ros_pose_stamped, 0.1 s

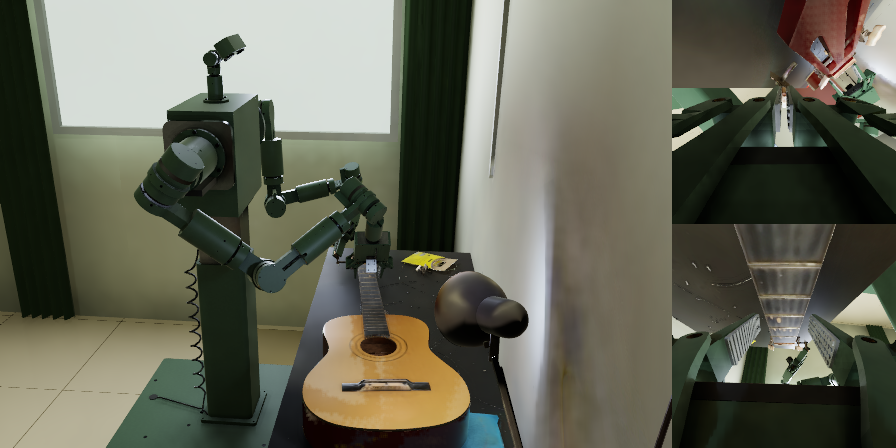R 431 -49 111, -8 64 -76, -99 -13 0, 62. L 319 195 69, -9 -93 -34, 68 -31 67, 5. Camera 522 -1773 891, -10 93 -34, 99 11 0
right_pose: {position: {x: 0.4314, y: -0.0494, z: 0.1110}, orientation: {x: -0.706, y: 0.619, z: 0.259, w: 0.227}}
right_gripper: {position: 0.0617}
left_pose: {position: {x: 0.3188, y: 0.1949, z: 0.0686}, orientation: {x: 0.773, y: 0.274, z: -0.244, w: 0.518}}
left_gripper: {position: 0.0055}

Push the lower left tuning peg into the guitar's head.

right_pose: {position: {x: 0.4307, y: -0.0503, z: 0.0867}, orientation: {x: -0.710, y: 0.615, z: 0.259, w: 0.225}}
right_gripper: {position: 0.0630}
left_gripper: {position: 0.0000}
